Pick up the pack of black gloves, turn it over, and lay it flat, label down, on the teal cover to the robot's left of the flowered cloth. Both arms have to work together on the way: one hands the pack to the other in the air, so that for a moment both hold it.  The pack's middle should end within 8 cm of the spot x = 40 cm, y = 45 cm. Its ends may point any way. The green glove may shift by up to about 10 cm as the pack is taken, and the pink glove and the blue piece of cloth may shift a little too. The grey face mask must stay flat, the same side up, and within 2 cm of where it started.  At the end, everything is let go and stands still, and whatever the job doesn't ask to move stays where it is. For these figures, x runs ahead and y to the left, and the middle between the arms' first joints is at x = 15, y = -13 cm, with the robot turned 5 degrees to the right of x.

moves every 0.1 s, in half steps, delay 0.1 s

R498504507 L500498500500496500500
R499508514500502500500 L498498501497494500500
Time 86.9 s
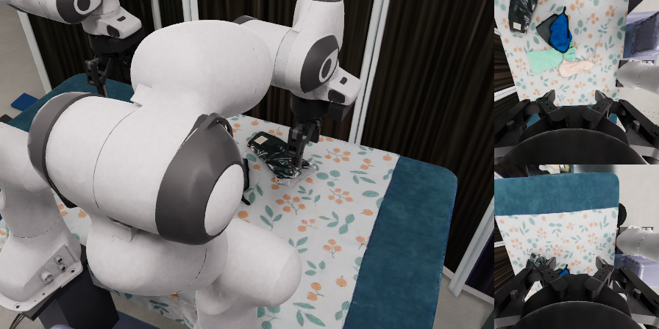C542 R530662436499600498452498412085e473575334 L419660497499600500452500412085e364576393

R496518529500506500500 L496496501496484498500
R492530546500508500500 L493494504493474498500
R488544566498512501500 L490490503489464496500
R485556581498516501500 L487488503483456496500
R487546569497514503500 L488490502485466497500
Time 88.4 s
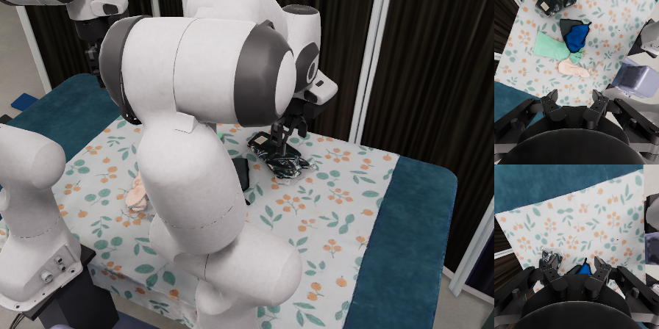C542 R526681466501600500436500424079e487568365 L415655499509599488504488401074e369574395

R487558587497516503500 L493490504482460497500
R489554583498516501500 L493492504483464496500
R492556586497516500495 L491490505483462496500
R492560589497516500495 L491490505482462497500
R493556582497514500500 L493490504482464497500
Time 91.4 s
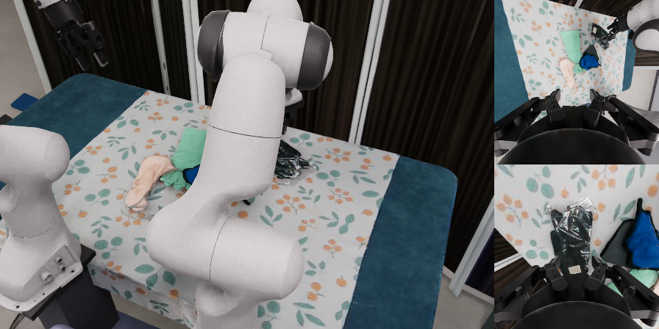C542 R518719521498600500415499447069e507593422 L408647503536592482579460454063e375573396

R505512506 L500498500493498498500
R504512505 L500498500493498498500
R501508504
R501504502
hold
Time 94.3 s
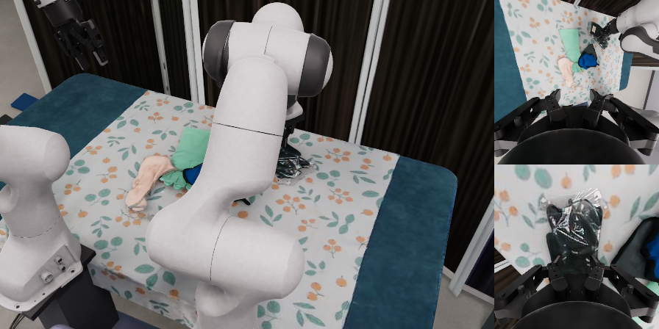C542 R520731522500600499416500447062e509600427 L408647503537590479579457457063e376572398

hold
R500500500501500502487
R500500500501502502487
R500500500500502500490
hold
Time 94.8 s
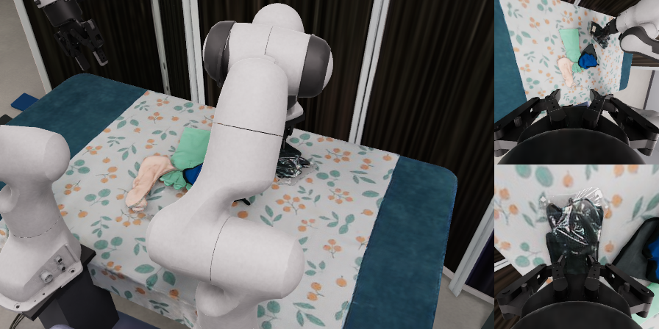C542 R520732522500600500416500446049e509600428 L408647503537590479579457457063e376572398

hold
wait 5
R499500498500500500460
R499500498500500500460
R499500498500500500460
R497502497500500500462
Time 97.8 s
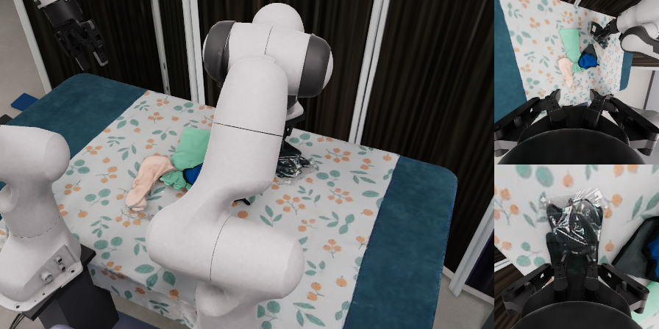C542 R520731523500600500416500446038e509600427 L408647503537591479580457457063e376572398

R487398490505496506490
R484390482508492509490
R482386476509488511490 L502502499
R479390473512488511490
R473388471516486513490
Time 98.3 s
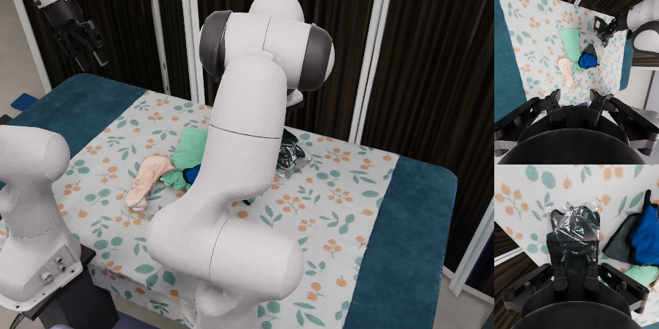C542 R517715524494600507416499445038e508591420 L408647503537591479580457457063e376572398

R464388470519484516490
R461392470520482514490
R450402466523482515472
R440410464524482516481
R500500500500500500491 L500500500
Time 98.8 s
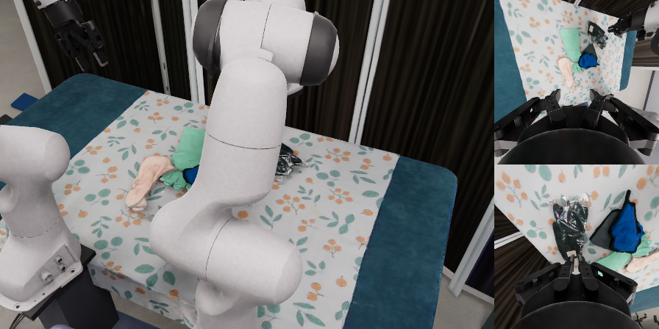C542 R509701523483597518420497440006e507584411 L408647503537591479580457457063e376572398

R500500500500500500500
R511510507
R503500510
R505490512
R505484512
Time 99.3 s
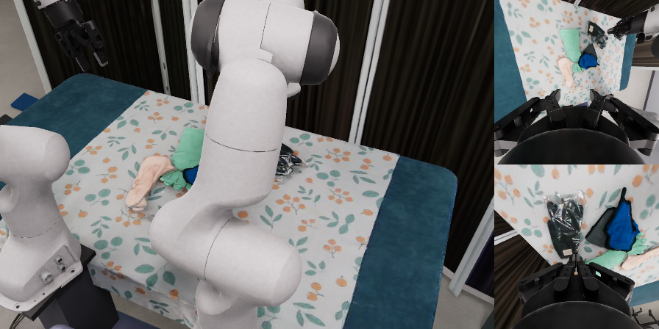C542 R507701521482597518420496440002e506582409 L408647503537591479580457457063e376572398

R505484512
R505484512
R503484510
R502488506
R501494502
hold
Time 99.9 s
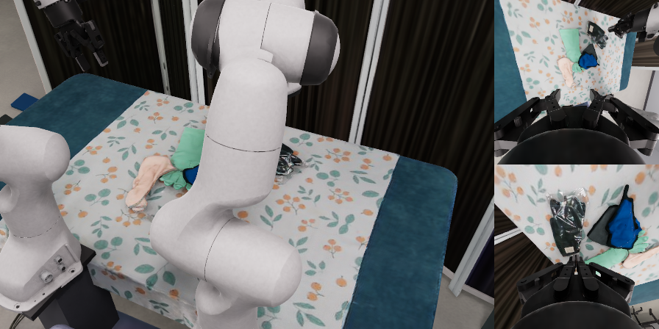C542 R508699523482596520420497440002e507582409 L408647503537591479580457457063e376572398

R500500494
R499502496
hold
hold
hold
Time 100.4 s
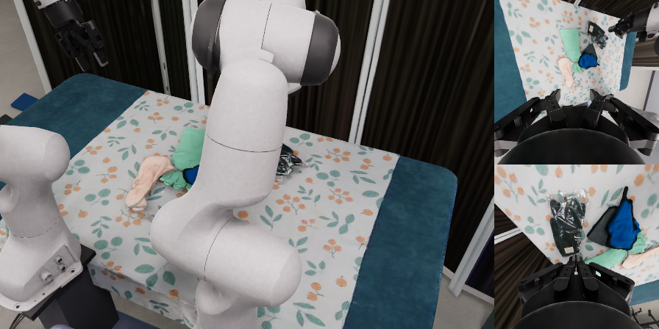C542 R508699522482596519420497440002e507582409 L408647503537591479580457457063e376572398

hold
hold
R504508502499500498514
R505514503496502495505
R512534508489504491521
R519552516486506486513
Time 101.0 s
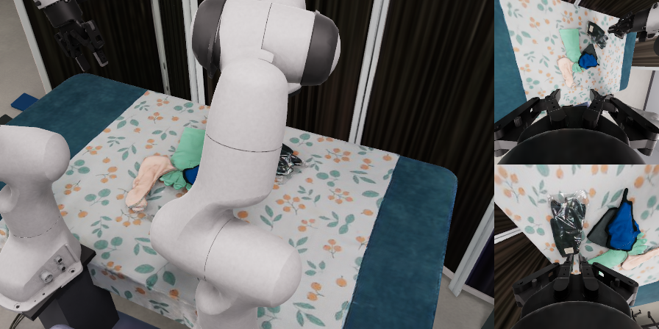C542 R508700522483597518421497439011e507583409 L408647503537591479580458457063e376572398

R521566522481510484534
R518570527483510486525
R515560527487510488516
R514550525488510489525
R514540522490510488518
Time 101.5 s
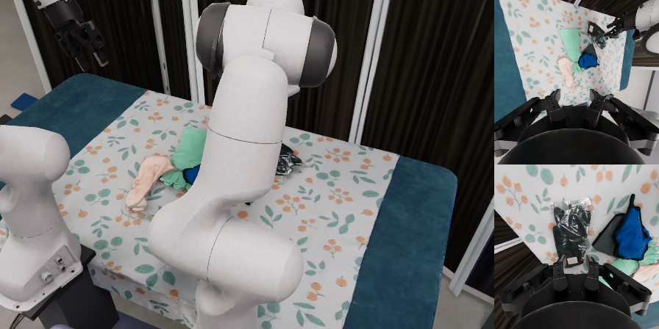C542 R512710523491599508420498440046e507588416 L408647503537591479580458457063e376572398

R511532519491508489515
R508528519492508491506
R506524516494508492500
R505520515495506494500
R506518513496506493507
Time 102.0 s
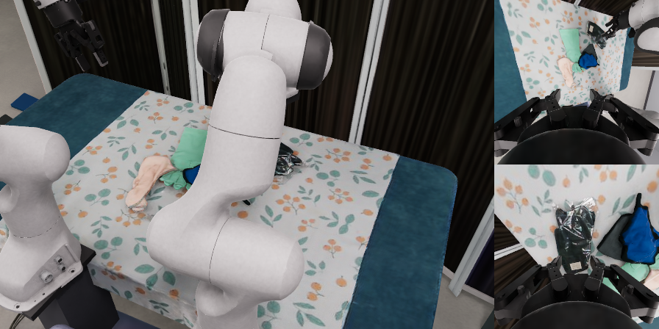C542 R514715525496600503419498442062e507593422 L408647503537591479580458457063e376572398

R506520513496506493507
R506520513496506493505
R502516512498506494500
R501512510499506496500
R499506508499506496500
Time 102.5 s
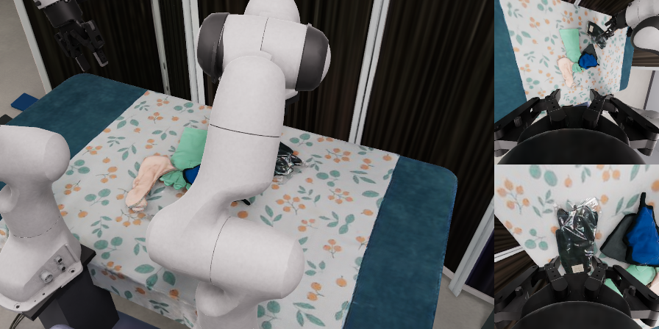C542 R515718526498600501418499442069e507595423 L408647503537591479580458457063e376572398

R501504507499506496500
R501502507499506496500
R500504506
R498504507
R498504504
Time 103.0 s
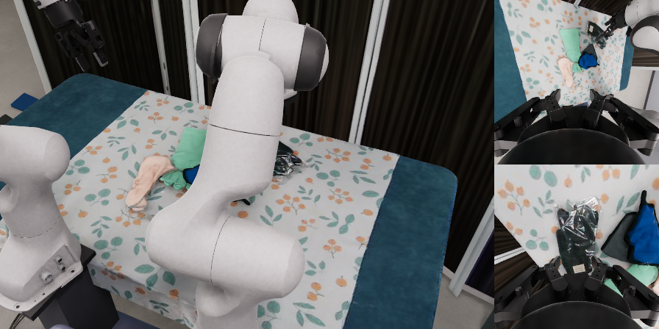C542 R515718527499600500417500444069e506595424 L408647503537591479580458457063e376572398

hold
hold
hold
hold
hold
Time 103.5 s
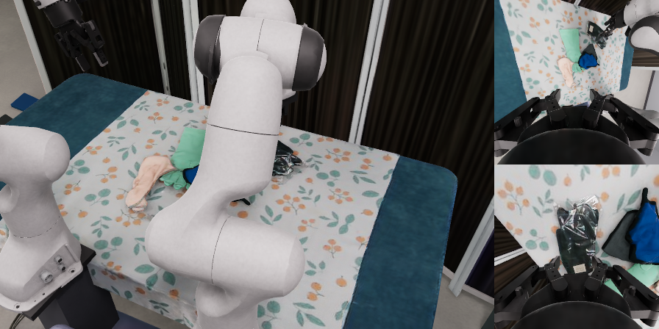C542 R515718527500600500417500445069e505596425 L408647503537591479580458457063e376572398

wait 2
R498514494
R498530488
R497546487500498503500
R498552488
R498550491
R500542494
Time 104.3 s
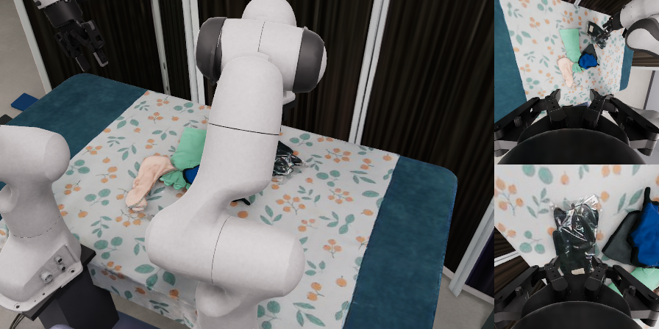C542 R514725526499600498417499445069e506598427 L408647503537591479580458457063e376572398

R502532496
R503524497
R502522499
R502520499
R500522500
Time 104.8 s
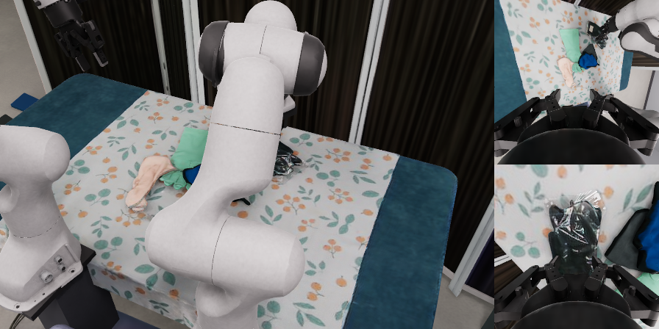C542 R514729525499600498417498445069e506601428 L408647503537591479580458457063e376572398

R500518500
R500514500504498499492
R500508500504498499492
R501504502504498499495
hold
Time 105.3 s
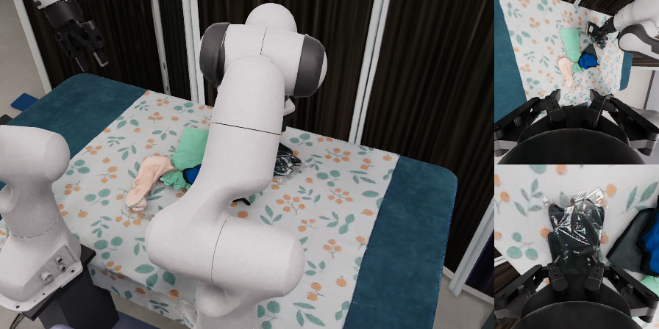C542 R514731525499600498417498445061e507602429 L408647503537591479579458457063e376572398

hold
hold
R500504497
R499504496
R499502496
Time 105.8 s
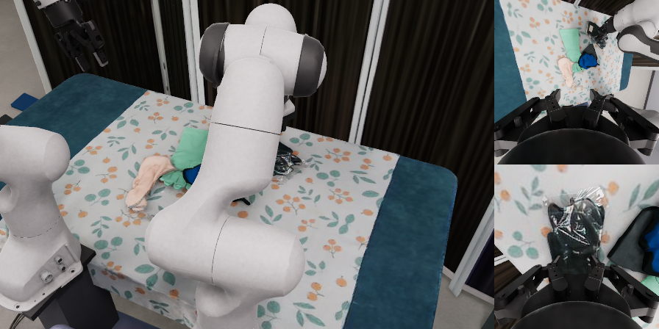C542 R515732526500600500417500444062e506602429 L408647503537591479579458457063e376572398

R499500496
R499500496498500501487
R499498496498500501487
R500498497498500501490
hold
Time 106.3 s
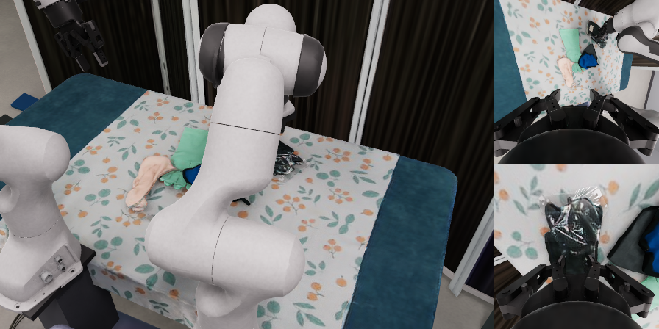C542 R514732525500600500417500444049e506602429 L408647503537591479579458457063e376572398

hold
hold
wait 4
R499498498500500500460
R499498498500500500460
R499500498500500500460
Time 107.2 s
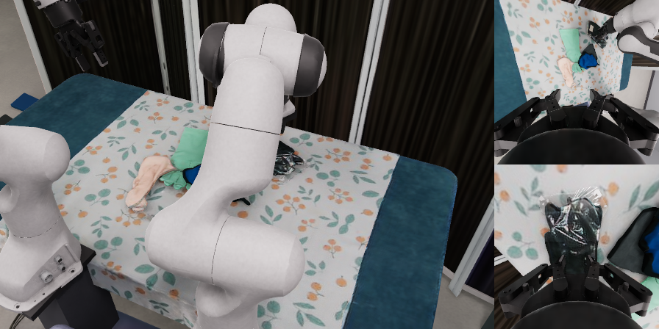C542 R515732525500600500417500444042e506601429 L408647503537591479579458457063e376572398

R497502500500500500462
R497502500500500500462
R497502500500500500462
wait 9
R497496500
R499488498
R497468500
R496448498
R492420497504498505490
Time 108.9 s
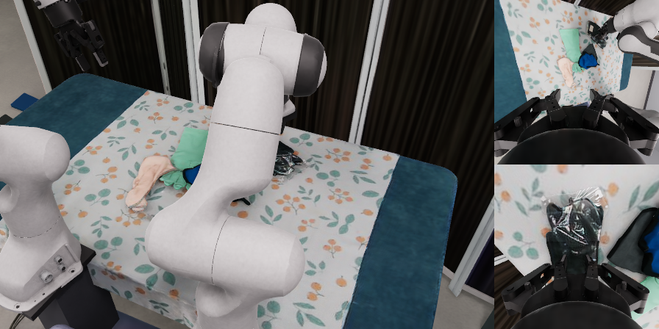C542 R515731525500600500417500444038e506601428 L408647503537591479579458457063e376572398

R489394496508496506490
R490394495509496508490
R487386490513494510490
R484386487516492513490
R481388484519490513490
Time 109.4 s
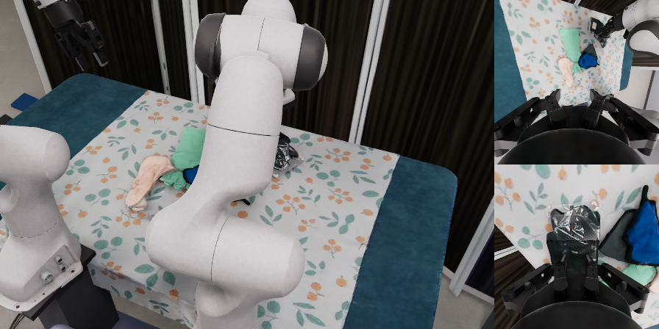C542 R511719526495600504418498442038e506594423 L408647503537591479580458457063e376572398

R473388481523488515490
R466388479527488516490
R462394477527488516490 L502500499
R451404473529488515490
R443414470529488515490
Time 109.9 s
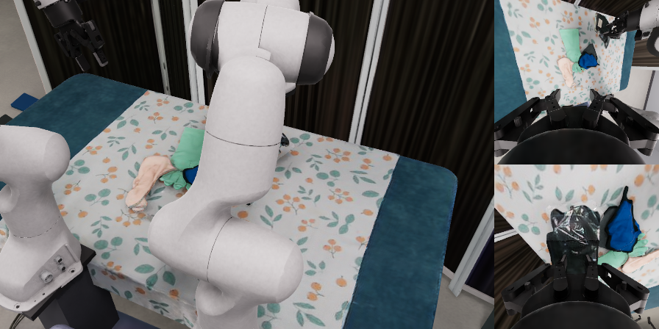C542 R504702523482597515423495437038e505584412 L408647503537591479580458457063e376572398

R441426471527488514490
R436438468526488515490
R432448466524490513490
R426454466526490515490
R423458466526490512490
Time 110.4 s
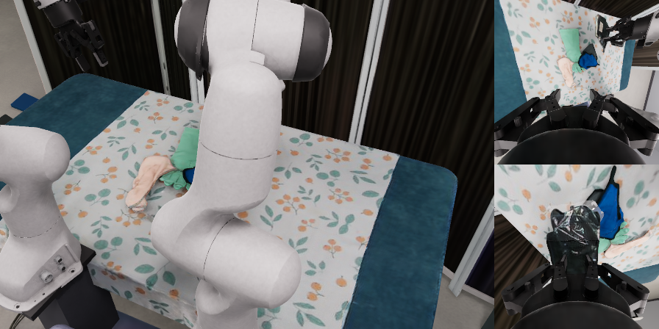C542 R488693518466590527429494430038e501577402 L408647503537591479580458457063e376572398

R423460466526490512490
R423460466526490512490
R452466475519492507490
R454466476519492507490
R449464478519492510490
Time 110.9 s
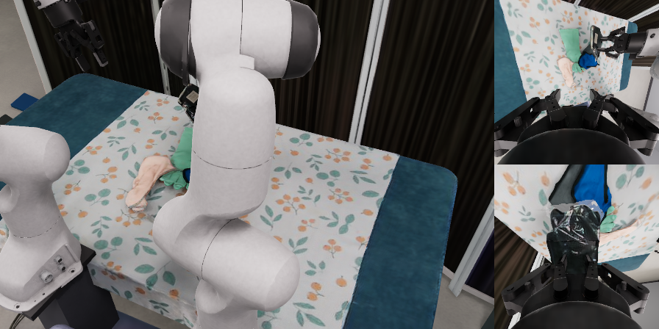C542 R472690512454582534434494425038e497574396 L408647503537591479579458457063e376572398

R435462476522490513490
R450466482516492507490
R443464480516492510490
R438462479519490513490
R425460474520488517490
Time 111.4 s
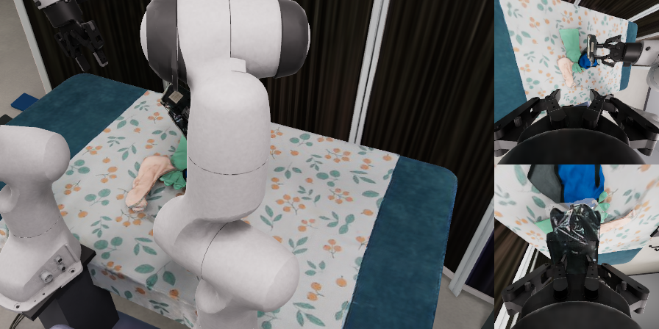C542 R459687508445574540437495422038e493572392 L408647503537591479579458457063e376572398

R445466481516490513490
R441464480516490513490
R432462479517490514490
R418460475520488517490 L503500500
R438466479516490513490
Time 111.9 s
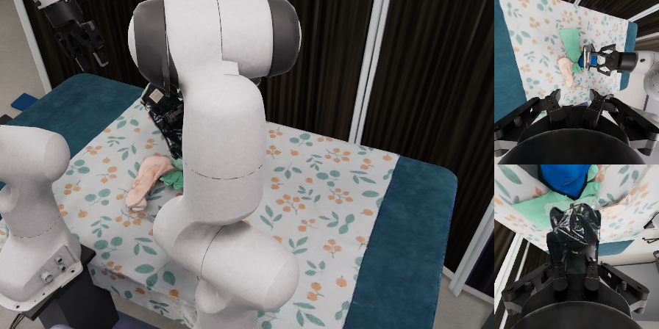C542 R448684504436564542442495419038e490571390 L408647503537591479579458457063e376572398

R435466479516490513490
R433464481516490515490
R429462479517490517490
R440466482514492514490
R449468486515492511490
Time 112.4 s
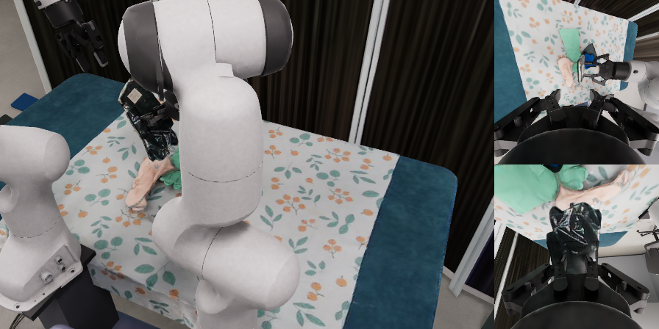C542 R435682499427554543447495416038e488571388 L408647503537591479579458456063e376572398

R457470489513494510490
R461470491512494508490
R467472492511494507490
R471472493511494507490
R476474497508496506490
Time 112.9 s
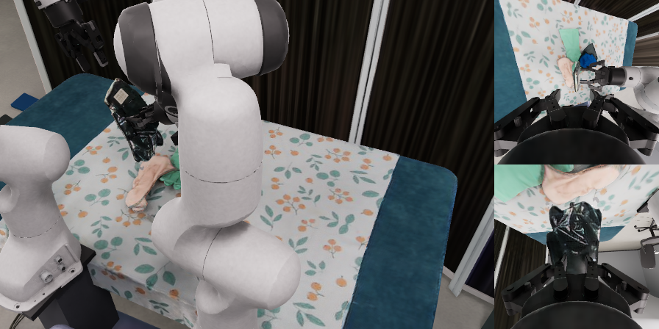C542 R427680496423547543450496414038e487571387 L408647503537591479579458456063e376572398

R479474497508496506490
R479476497508496506490
R477476498510496505490
R480476498508496503490
R484478500507496502490
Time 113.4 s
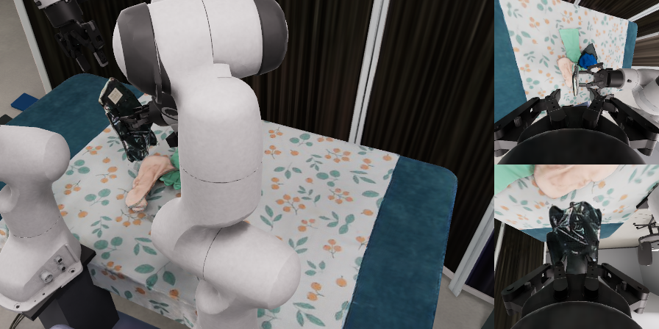C542 R424679495421544543451496413038e486571387 L408647503537591479579458456063e376572398

R490478501507498502490
R493480504507498502490
R495480504506498500490
R495480504
R495480504
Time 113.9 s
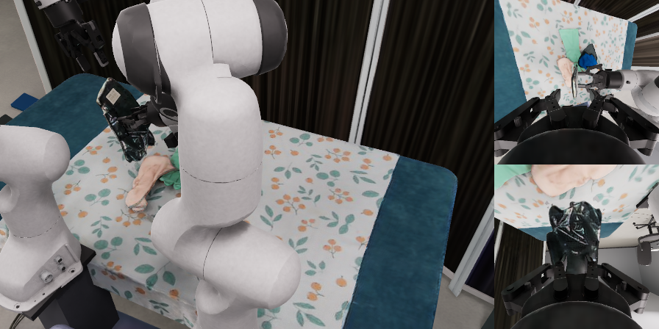C542 R423679495420543543451497413038e486571387 L408647503537591479579458457063e376572398

R495482504
R497484503
R500490503
R500494503
hold
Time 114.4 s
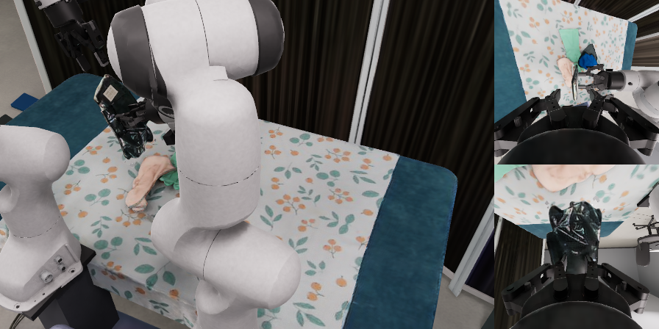C542 R422676495420542543452499412038e485570385 L408647503537591479580458457063e376572398

hold
hold
hold
hold
hold
